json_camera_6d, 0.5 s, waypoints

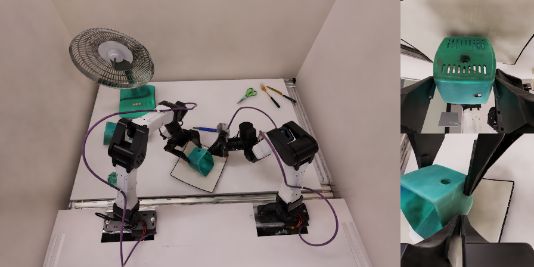R 37 80 1011, -99 9 14, 2 -76 65, 0. L -34 86 990, 34 71 61, 56 -68 48, 78. Camera 964, 0 -55 -84
{"right": {"position": [0.037, 0.080, 1.011], "rotation": [-0.164, -0.644, -0.747, 0.018, -0.759, 0.651], "gripper": 0.000}, "left": {"position": [-0.034, 0.086, 0.990], "rotation": [-0.754, -0.182, 0.631, 0.562, -0.676, 0.476], "gripper": 0.078}}

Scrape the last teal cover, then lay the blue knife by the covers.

{"right": {"position": [0.037, 0.010, 1.045], "rotation": [-0.182, -0.599, -0.779, 0.101, -0.800, 0.592], "gripper": 0.034}, "left": {"position": [-0.033, 0.083, 0.993], "rotation": [-0.746, -0.191, 0.638, 0.568, -0.683, 0.459], "gripper": 0.055}}
